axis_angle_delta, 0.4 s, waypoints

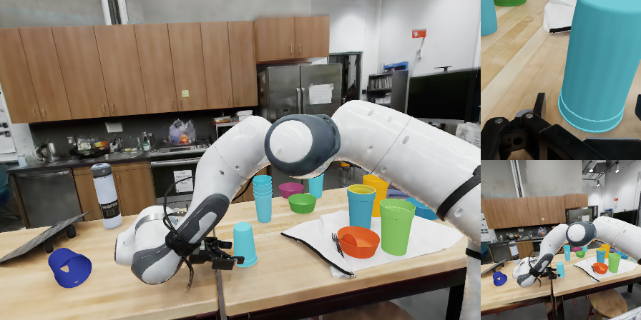R 460 323 29, 15 -92 -36, -98 -17 2, 88. Camera -199 452 489, 94 -23 -24, -26 -96 -8

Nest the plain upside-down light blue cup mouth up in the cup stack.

position: -0.1 -3.3 -1.3; rotation: 0.38 -0.92 0.00 1.1
